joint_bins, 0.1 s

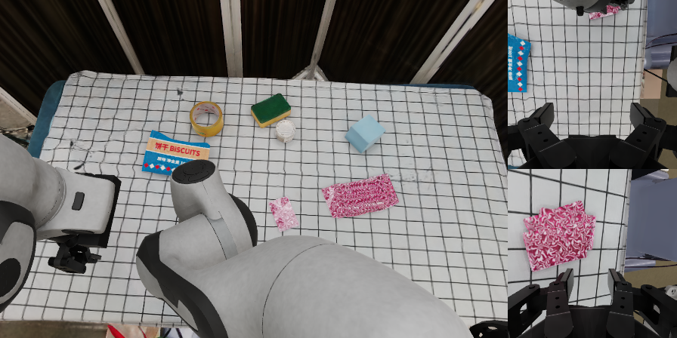R joints 21 15 22 -135 13 127 74, 270 78 85, -43 -3 -90, -90 -7 43, 40. L joints 0 -41 0 -154 0 112 46, 325 251 305, -1 0 -100, -100 1 1, 85. Camera 241 -11 846, 36 1 -93, 5 -100 1

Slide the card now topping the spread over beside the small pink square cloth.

129 128 129 128 129 129 129 119 128 128 128 128 128 128 128 255
